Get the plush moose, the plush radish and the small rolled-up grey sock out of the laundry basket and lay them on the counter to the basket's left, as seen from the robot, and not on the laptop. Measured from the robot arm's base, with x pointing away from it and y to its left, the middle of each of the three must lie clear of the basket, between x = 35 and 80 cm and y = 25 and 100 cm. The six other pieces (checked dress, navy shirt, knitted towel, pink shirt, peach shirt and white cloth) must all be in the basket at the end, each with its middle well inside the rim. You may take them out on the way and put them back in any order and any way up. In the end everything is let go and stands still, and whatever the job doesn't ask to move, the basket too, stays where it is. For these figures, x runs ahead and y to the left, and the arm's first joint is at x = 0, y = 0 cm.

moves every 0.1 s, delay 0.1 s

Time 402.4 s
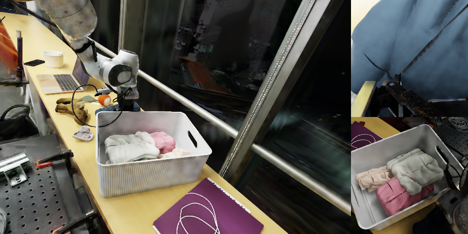C529 R460629440500600500528500596080e414495355

R500498500
R500498499
R500498499
R499499498
R499499498
R499499498
R499499498
R499499498
R499499498500500500460
R499499498500500500460
R499499498500500500460
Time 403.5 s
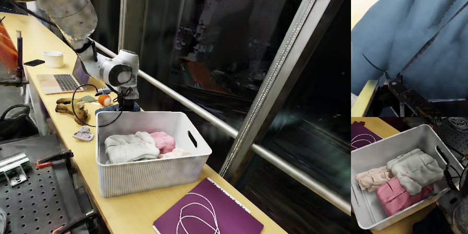C529 R461628440500600500528500596065e414495355

R499499498500500500460
R499499498499500500460
R499499498499500500460
R499499498500500500460
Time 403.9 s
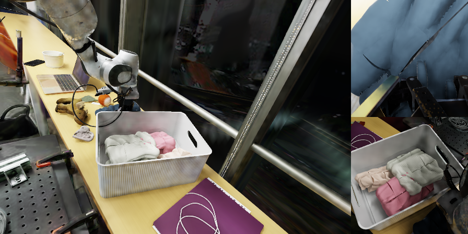C529 R461628440500600500528500596041e414495355

R499499498500500500460
R499499499500500500460
R500499499
hold
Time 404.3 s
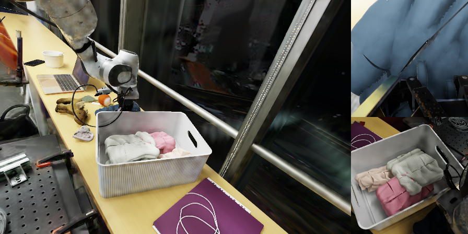C529 R460628440500600500528500596041e414494355

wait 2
R500490500
R500481500
R500472501
R499465500
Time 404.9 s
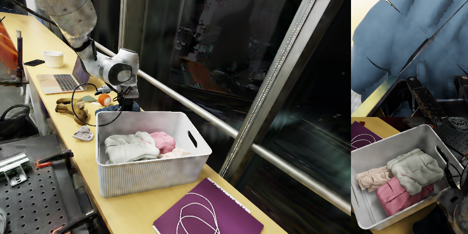C529 R461625440500600501528499596041e413492353

R499452499
R498441497
R498430496
R498423495498502501490
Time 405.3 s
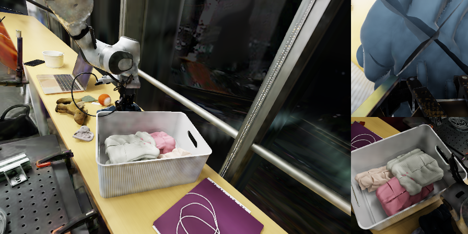C529 R461611441500600502528498596041e411485350

R498443495
R498466495
R498488495
R498501497
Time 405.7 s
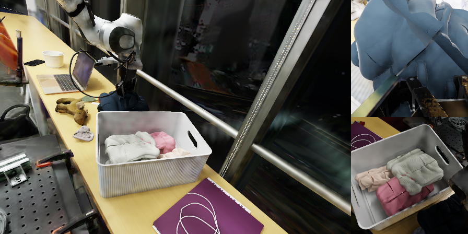C529 R461595440500600502528499596041e408479345

R499504498
hold
R502500503
R502499504
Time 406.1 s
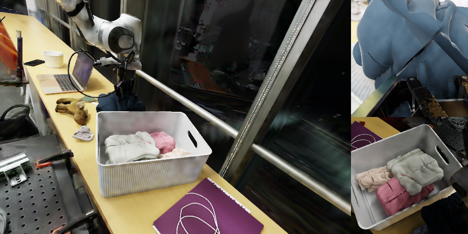C529 R460597439499600500529500596041e408478345

R503499504
R503499504
R502500504
R502501503
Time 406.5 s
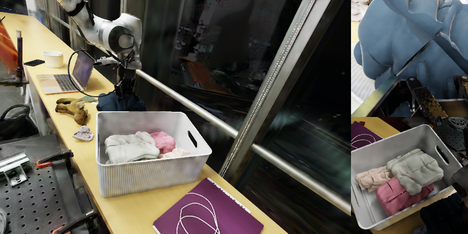C529 R460596439499600500530500596041e408478345

R501502502
hold
hold
hold
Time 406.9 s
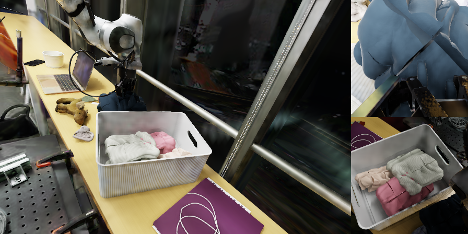C529 R460597440499600500530500595041e408479345

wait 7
R500475499
R500452499
R504431494500501500490
R507419488500502500490
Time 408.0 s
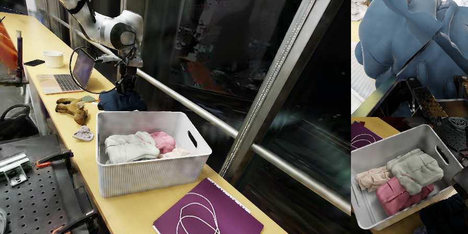C529 R461589441499600499530501595041e408477343

R516422475500503499490
R523432464500503500490
R528454458
R530473455501502501490
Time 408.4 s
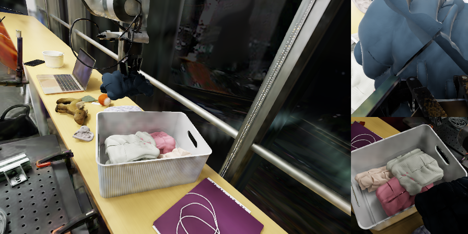C529 R467566434500600499534501594041e406470336

R529486455
R517495465
R515498466
R516499466501498501490
